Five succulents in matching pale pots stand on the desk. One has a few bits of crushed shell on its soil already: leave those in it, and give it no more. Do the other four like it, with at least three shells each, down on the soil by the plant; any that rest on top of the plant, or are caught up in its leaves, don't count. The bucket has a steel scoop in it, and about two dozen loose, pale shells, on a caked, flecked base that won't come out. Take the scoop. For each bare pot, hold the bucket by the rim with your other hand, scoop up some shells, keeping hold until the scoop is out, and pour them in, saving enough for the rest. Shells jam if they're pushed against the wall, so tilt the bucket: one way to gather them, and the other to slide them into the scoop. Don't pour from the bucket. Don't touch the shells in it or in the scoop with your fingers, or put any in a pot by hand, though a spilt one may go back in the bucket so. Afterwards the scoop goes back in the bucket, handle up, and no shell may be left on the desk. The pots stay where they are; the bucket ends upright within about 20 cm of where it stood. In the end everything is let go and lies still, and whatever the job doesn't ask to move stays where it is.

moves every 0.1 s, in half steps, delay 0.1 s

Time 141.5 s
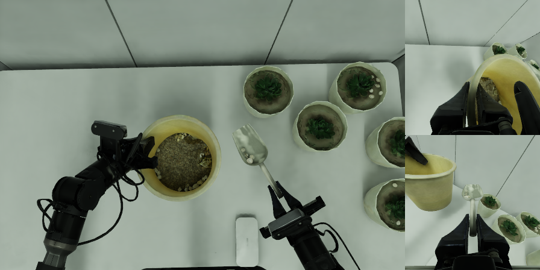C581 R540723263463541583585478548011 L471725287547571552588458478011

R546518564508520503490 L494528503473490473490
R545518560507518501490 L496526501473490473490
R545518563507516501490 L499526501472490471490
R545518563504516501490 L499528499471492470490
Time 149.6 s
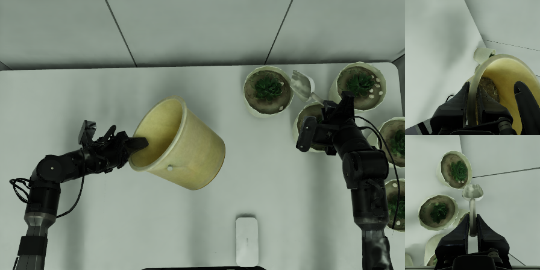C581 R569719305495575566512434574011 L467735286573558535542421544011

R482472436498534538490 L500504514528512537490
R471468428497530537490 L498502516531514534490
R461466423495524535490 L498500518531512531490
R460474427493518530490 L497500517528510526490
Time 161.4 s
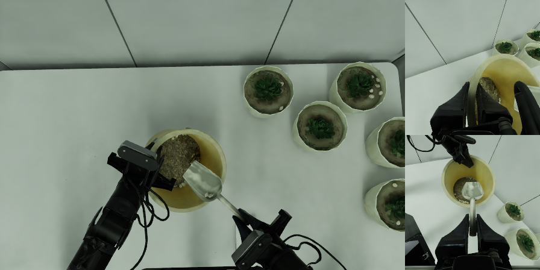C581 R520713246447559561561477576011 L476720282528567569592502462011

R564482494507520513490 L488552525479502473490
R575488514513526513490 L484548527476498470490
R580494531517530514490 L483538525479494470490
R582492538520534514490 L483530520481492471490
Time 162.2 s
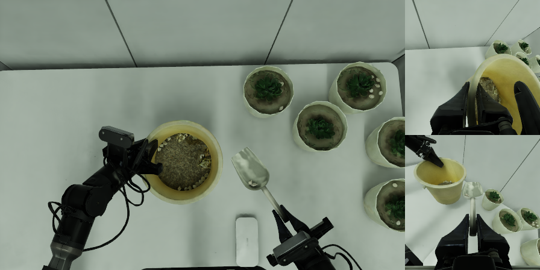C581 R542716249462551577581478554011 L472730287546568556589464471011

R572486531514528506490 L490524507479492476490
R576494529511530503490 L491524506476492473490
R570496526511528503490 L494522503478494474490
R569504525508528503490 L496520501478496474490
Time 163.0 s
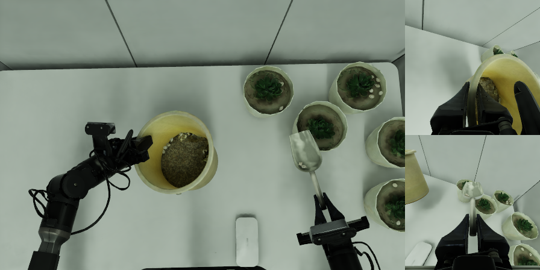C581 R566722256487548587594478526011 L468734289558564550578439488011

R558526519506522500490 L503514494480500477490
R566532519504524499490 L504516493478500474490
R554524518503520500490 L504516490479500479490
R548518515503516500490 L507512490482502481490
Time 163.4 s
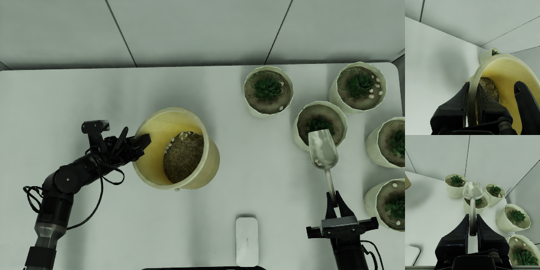C581 R574729257497549587596478516011 L467735290562562548572431495011

R544516513504514499490 L509510489485502481490
R539512512504514499490 L509510489485502481490
R534510512504512499490 L510510487483502483490
R531506512506510500490 L509514486482504484490
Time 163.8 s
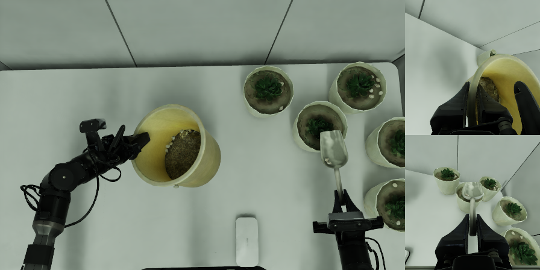C581 R580734258503552586597478510011 L467734291564559549568427498011

R527502510506510500490 L510516485483504486490
R524500510506508500490 L510514485483504486490
R523498509504508499490 L509510486486504486490
R523500509506506497490 L510510485485504484490
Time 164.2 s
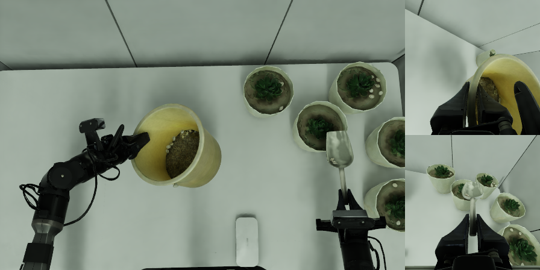C581 R583737259506552585598479506011 L467735291566558548566425500011

R523500509506508497490 L510512485483504486490
R520496509507506499490 L510514485485504487490
R514492509506504500490 L512514483486506489490
R511488509506504500490 L512514483487506490490
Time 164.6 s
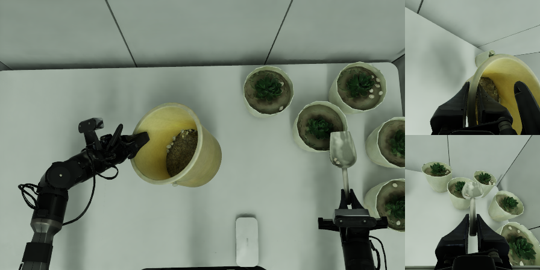C581 R585738259508553585598479504011 L467735291567557548564424501011

R510488507507502499490 L510510485489504491490
R508488509507502499490 L507508490492504494490
R508488509507502499490 L503504494494502497490
R507490507
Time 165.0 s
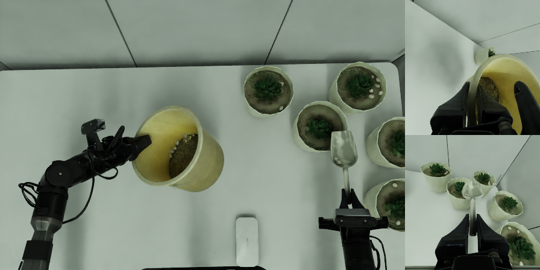C581 R585738259509552585598478503011 L468736289570557543562421504011

R506492506
R503494503
R501496501
hold
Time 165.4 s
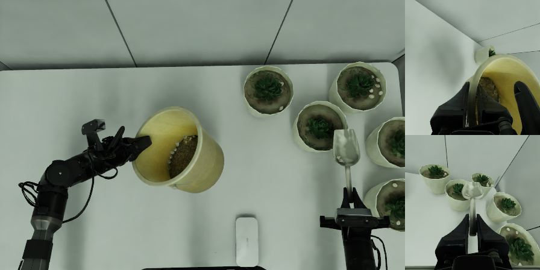C581 R586737260510551586598478502011 L468737289570557543561421505011

hold
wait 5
R510504504499494487490 L500500500494496497490
R518510510497490472490 L499500499489494491490
R524514513496486462490 L499500499483492486490
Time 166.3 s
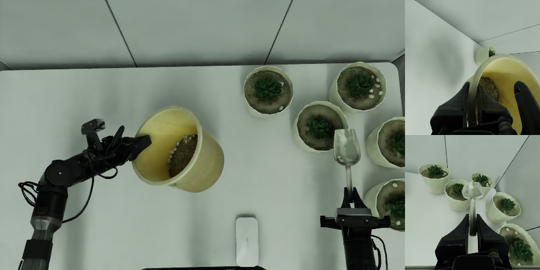C581 R587737260511550586597475502011 L468736289570557543561421506011

R525514514496482456490 L499500499480490483490
R525514517492482457490 L499498499476488479490
R525514520488482459490 L500496500475486474490
R521504524476484470490 L500496500475488471490
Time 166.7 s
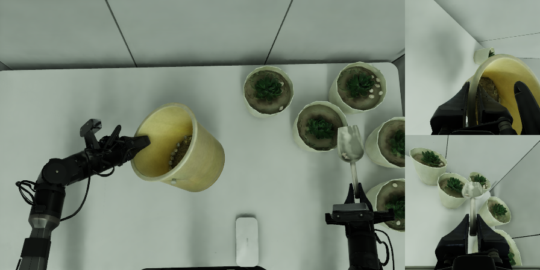C581 R591740263515550585589455511011 L467737288572556541553417519011

R518492527469486480490 L501496499478488471490
R517484526459488487490 L503496497482490473490
R515486521453488492490 L504498496485492476490
R510486518453490495490 L506500494485494476490
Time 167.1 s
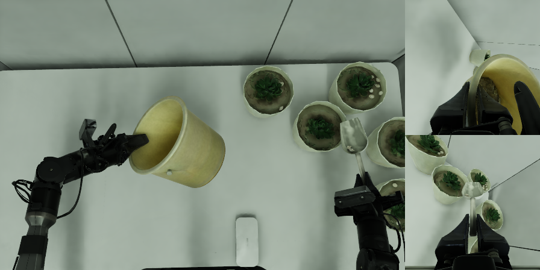C581 R595736269515560578580446526011 L467736289576550541540414531011

R507488516455490497490 L506504492485494476490
R508488514458490497490 L506504492486496477490
R507488513460488497490 L506504492486496477490
R507490513462486495490 L506502492488498479490
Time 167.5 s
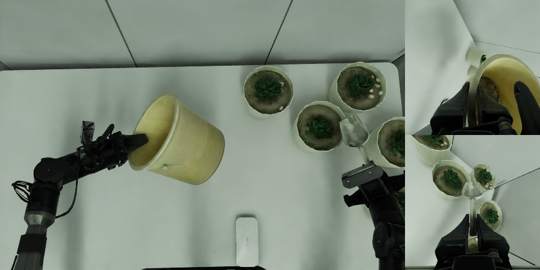C581 R597732274512575565578452541011 L467736289579544541529412538011

R508490511465486495490 L507502490489498480490
R508492511466486494490 L509500492492498483490
R507494510468486495490 L510500490493500484490
R508494509470484495490 L509502489495502486490
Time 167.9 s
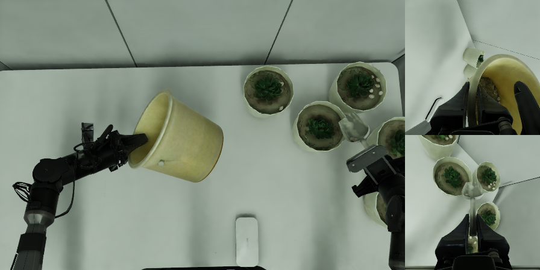C581 R598729279509584553573458554011 L467735289581540542521412543011

R507494507472484494490 L507502490496502487490
R507494507476480493490 L507502490497502491490
R507494507477478491490 L507502490499504493490
R507498504482472487490 L507502490499504496490
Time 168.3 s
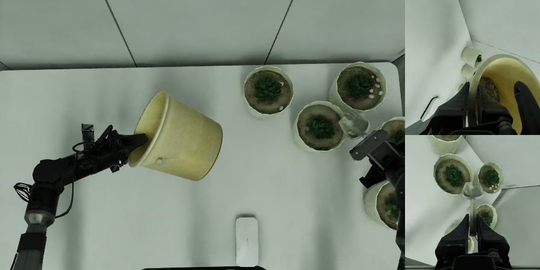C581 R599726284508589544565462566011 L467736289582537543516412545011

R507500501486470486490 L507500490499504496490
R507500499489468483490 L507500490
R507498499492466483490 L506500492
R506498500492466483490 L504500496
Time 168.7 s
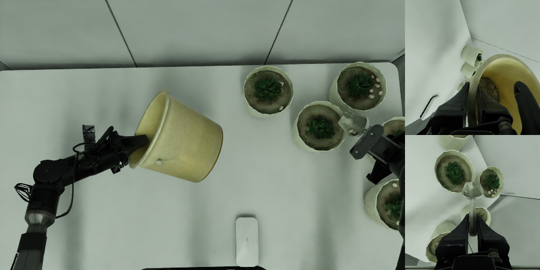C581 R600725287507590542550460577011 L467736288583536542515412545011

R506498500492466483490
R504498501492466483490
R503498500492466483490
R501500501493466482490
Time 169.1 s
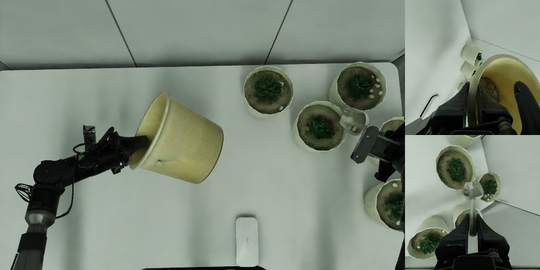C581 R601724289507590543529456585011 L468736288584536541515412545011

R500500500493466482490
R497500500496466482490
R496498501499466482490
R494496503500466480490
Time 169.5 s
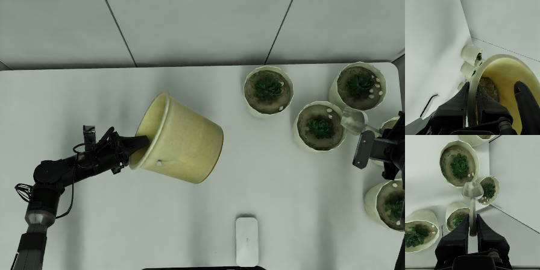C581 R601723291508589544508455589011 L468736288584536541515412545011

R491496503500466480490
R489496500503466480490
R487496498503468480490
R487492484506490492490 L497500500501502504490
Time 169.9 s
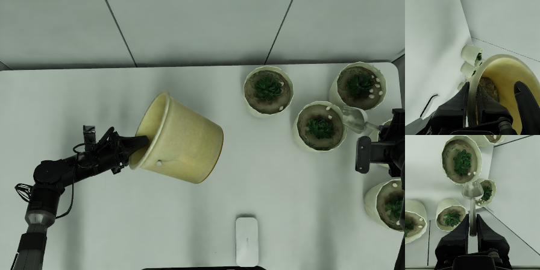C581 R601723293508587548487453587011 L468736288584536541515412545011

R489488469507512504490 L497502500504504510490
R491490456510528516490 L497502500505506517490
R491492450511538520490 L497504503507506521490
R492494449514540523490 L496504504510506524490
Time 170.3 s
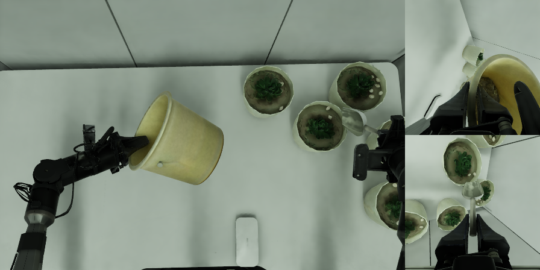C581 R600722289509585552492448585011 L467736288583539540520412544011

R491494448514542526490 L499502504511506526490
R491492450514542526490 L500502506514506528490
R491492450515542527490 L497502508515506530490
R489492452515540527490 L496500510518506533490
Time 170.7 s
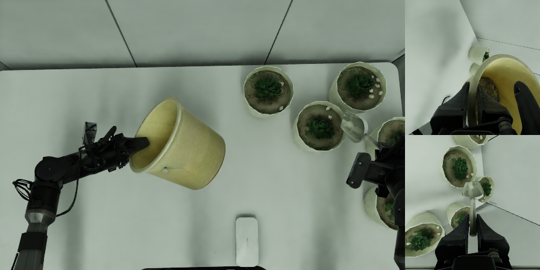C581 R599721282510582557518442580011 L467738287580548537534414538011

R486492452515540527490 L494496511521508536490
R485486453514540528490 L496496513525508537490
R482482456514538531490 L497494514529510539490
R462472461511534534490 L498494516534510537490
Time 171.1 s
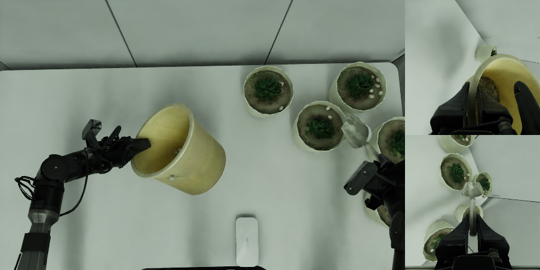C581 R597719275512578561544440567011 L468739287574558535551418527011

R441462465508530537490 L500494517536512537490
R449472474504520530490 L496490518529506527490
R445472472501514527490 L494488520527504524490
R434466472501512527490 L494488520528502523490
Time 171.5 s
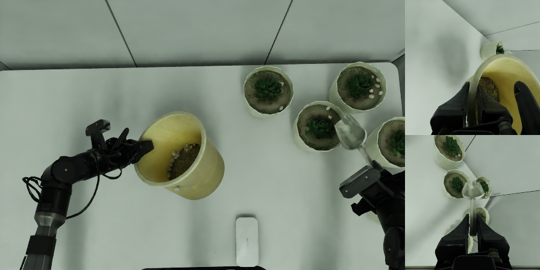C581 R590714272508576565562446556011 L469741286568565534565425512011

R423460472500512531490 L496486521531504523490
R418458468500512531490 L496488521531504523490
R420460467498510530490 L496492518528502523490
R418462465498508530490 L494496517527502522490
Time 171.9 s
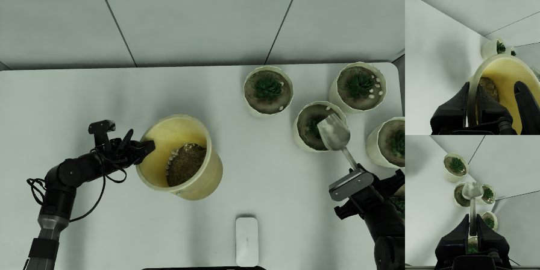C581 R578708270500575566573455551011 L470740286564567537572431500011

R444472471497506523490 L493494515522500517490
R444474468496504521490 L493492518522500517490
R435472465496502521490 L493490518525500517490
R423468461494502525490 L493490518528502520490
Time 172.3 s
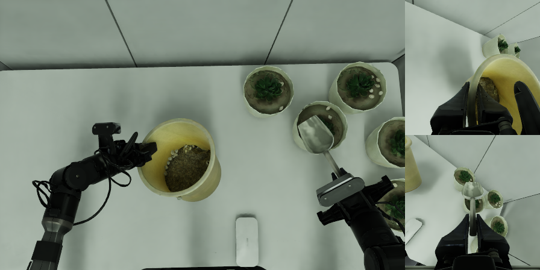C581 R568703267492575566580465549011 L471741286561569538577436492011

R442476467496502518490 L491490520525500517490
R442480464494500517490 L491492520524500519490
R435484460493498518490 L493490518527500519490
R423482455491496520490 L493490518528502520490
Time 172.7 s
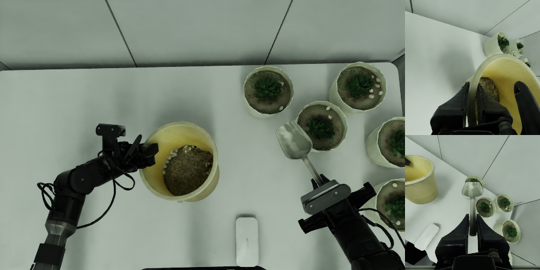C581 R556700263483574565583476550011 L472742285559570540580442484011

R445486464493498515490 L491488520525500517490
R445496464491494511490 L491488520524500519490
R440506461490490510490 L491488520527500522490
R426510455487486510490 L494488520528502523490
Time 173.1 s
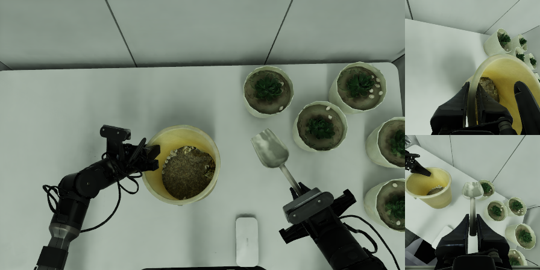C581 R545698259474574562583484554011 L473743285556571542582448478011

R445510464489490506490 L493486521527500519490
R445520464487490504490 L491486523527500519490
R438528463484488501490 L491484523528500520490
R427534460482486501490 L491484523529500522490
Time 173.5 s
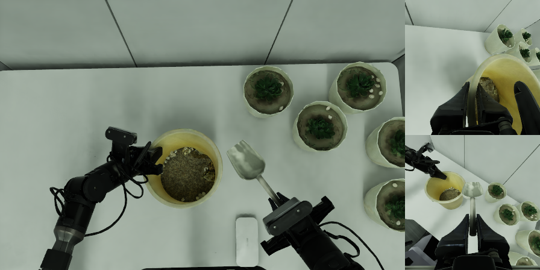C581 R534698254466575557579490560011 L474744284553573544585455471011

R448532467484490498490 L491482523527498519490
R449538468483490497490 L490482524525498517490
R445546464482488496490 L490480524528498517490
R435554460480486494490 L493480524528498517490
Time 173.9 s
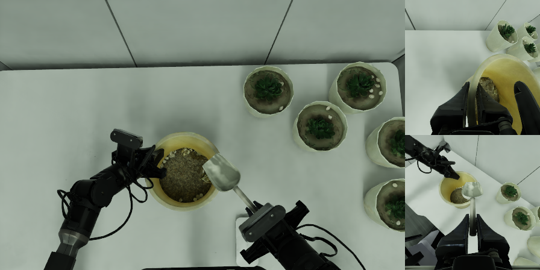C581 R524702249461578550575495566011 L475745283549574545587463467011

R454546470483490494490 L491478525527498516490
R465556490485496490490 L490474527525496512490
R467570507482498487490 L488472528523496509490
R470574515483500486490 L487472530523494506490
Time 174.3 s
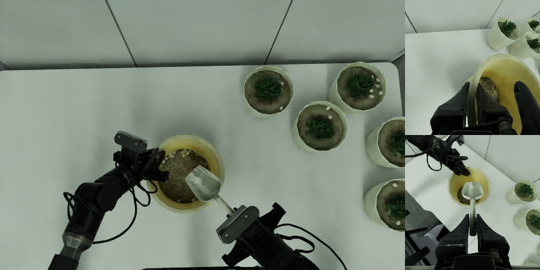C581 R516709247461582541571498571011 L475746282547575546588468464011

R467574521483498486490 L487472530523494506490
R469566525486498486490 L488472531523494506490
R470558527489500489490 L488474528518496504490
R479538515493500493490 L491480523514496503490
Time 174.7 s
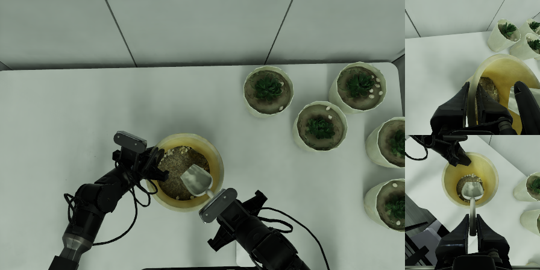C581 R510722251468589533570499571011 L474744283545574550588471463011

R483530511494500494490 L496486516510498502490
R483526511494498494490 L497490511507498501490
R483526511494498494490 L499492507
R487524510494498494490 L500494503
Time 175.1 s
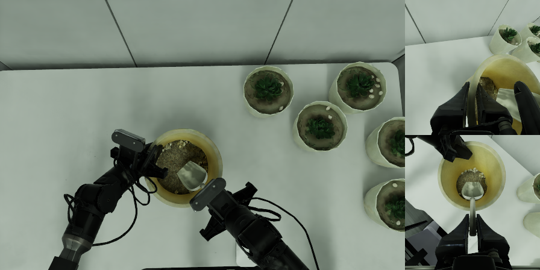C581 R507727255471591530570499571011 L474743285543572554589474463011

R491520506494500494490 L501496501
R491516503496500496490
R493514501496498496490
R496514501496500496490
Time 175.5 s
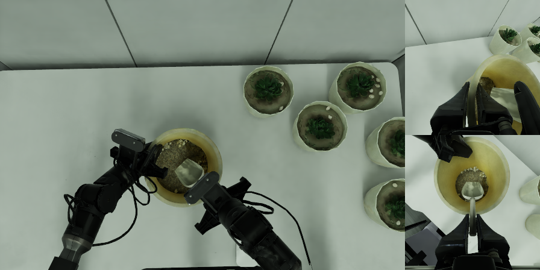C581 R505731257472592528570499571011 L473742286543572554589475463011

R496514501497500494490
R496512499496498496490
R499508496
R501504493
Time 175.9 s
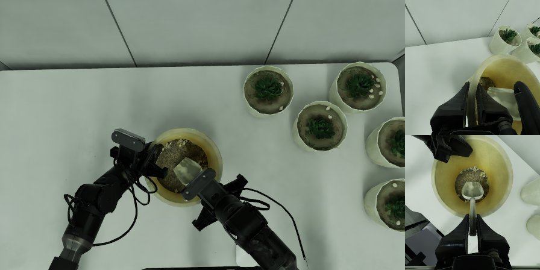C581 R504733258473592527570499571011 L474742286543572554589474463011

R503502492
R503502492
R502502490
R501502493
R503502494
R503502494
R501500496
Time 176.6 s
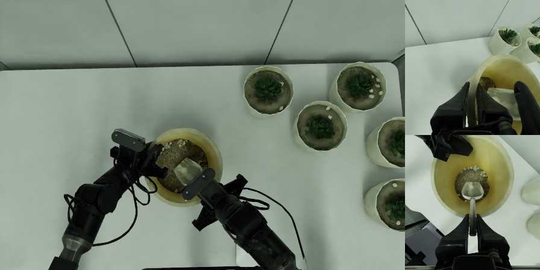C581 R504733258474593527570499572011 L474742286543572554589474463011

hold
hold
hold
hold
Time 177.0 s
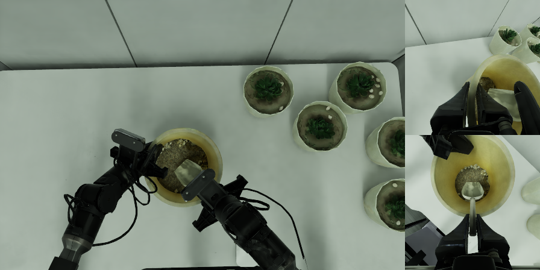C581 R504733257474593526570499572011 L474742286543572554589474463011

hold
R493512515503496497490
R487526532504494496490
R487534535504492496490
R487536532504494499490
R491526525506496500490
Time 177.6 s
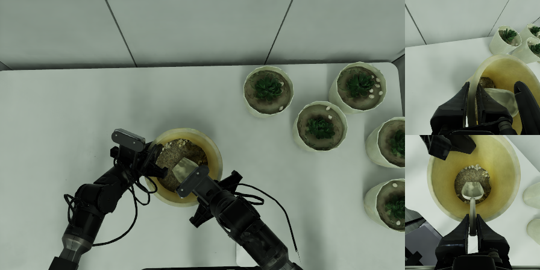C581 R502737260475594525566498575011 L474742286543572554589474463011

R496518521506500503490
R503518514508502506490 L503498497503500503490
R507524507511502509490 L507496493508500506490
R513522502515502513490 L511490489514500511490
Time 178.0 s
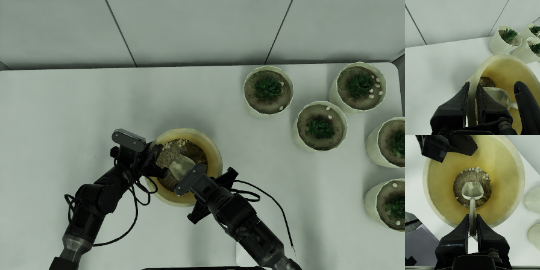C581 R501740261473592527565497576011 L474742286542572555590476462011

R516520499518504516490 L514482483517498514490
R516514499521504519490 L516474482520498514490
R516510499522504520490 L516466482521498516490
R514506500524504521490 L519456482525498517490
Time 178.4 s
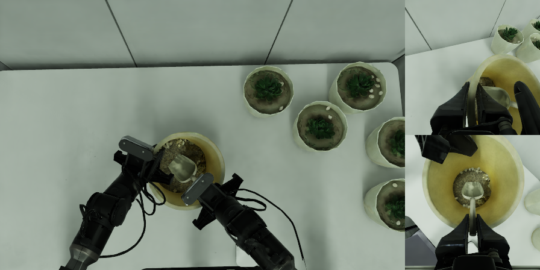C581 R502743259466587535565495575011 L476741283536571561591488461011

R513500502527504524490 L520448480527500519490
R510492504528504526490 L521440482529500522490
R508488506529504527490 L520434483531502520490
R506480509529504527490 L520428483532502522490
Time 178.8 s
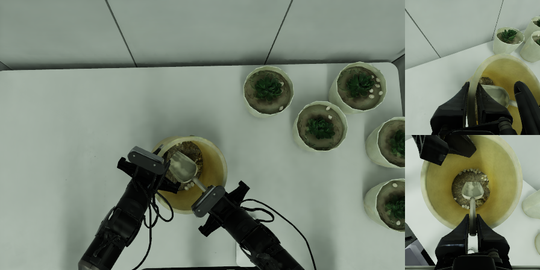C581 R504743258456577547566493574011 L478734281526567570592505461011

R504476510529504527490 L520426480531502523490
R503472511528504526490 L521422482531502523490
R501466513529502527490 L521420482531502523490
R498462513529502527490 L521414485532504524490
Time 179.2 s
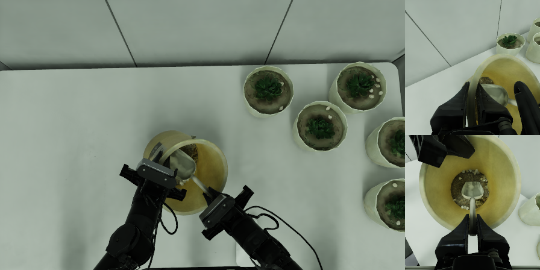C581 R504740258447563557568491573011 L479725278517559579590522464011

R497458514531502529490 L521412485534504526490
R496456516529502530490 L521412485534504526490
R494456517529502530490 L520414483534504526490
R494456517529502530490 L521418485532504527490
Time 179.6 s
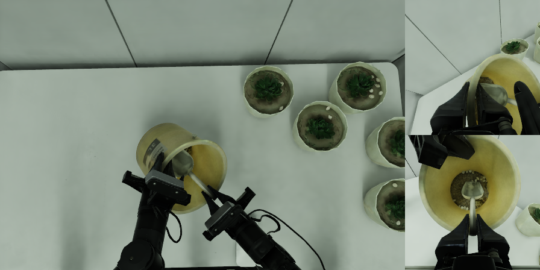C581 R503734259439546565569489572011 L481714276510549587587539469011

R493454518531502529490 L523418483532506527490
R493456521531502529490 L524424485534506529490
R493460521531502529490 L520430486535504530490
R494472517524502524490 L516444487531504529490
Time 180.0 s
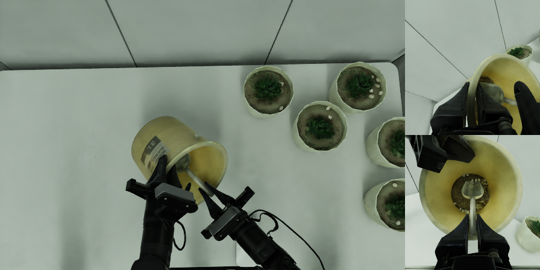C581 R501728261434526571571489570011 L483704274506537593581552474011

R497482514520502520490 L511454492527502527490
R498488513515502516490 L507460493524502527490
R501496510511502511490 L500468497521500524490
R501496510511504511490 L501470496521500527490
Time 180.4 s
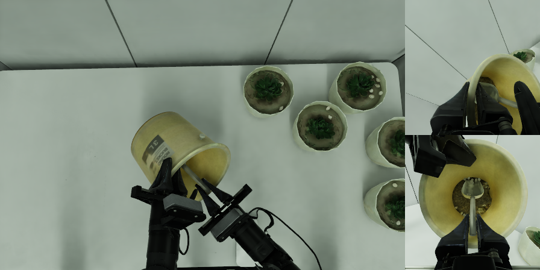C581 R499724263432511573572489569011 L486698273505529596578559478011

R501498510513504513490 L503472494522498529490
R503500509510502510490 L501476496520498526490
R503502506504502507490 L500482497517500523490
R506506503 L500490500512500521490
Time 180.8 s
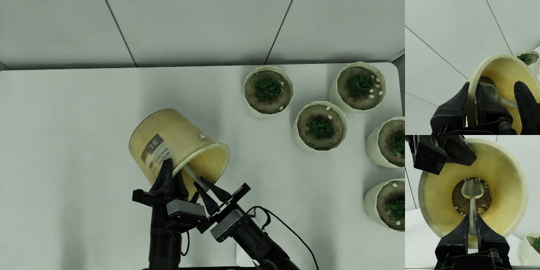C581 R498723264432503573573488568011 L486696272504524597575563482011

R506508503 L500492500511500520490
R506506503 L500490500511500520490
R506506503 L500488500511500520490
R506506503 L500488500510500518490
